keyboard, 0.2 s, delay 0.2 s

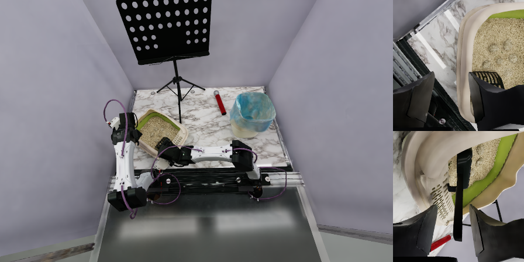R -173 820 328, -53 73 43, -61 -68 41, 54. L -382 748 343, -54 77 34, 54 1 84, 57. Camera 961, -2 88 47, 100 2 0

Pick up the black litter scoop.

R> f1
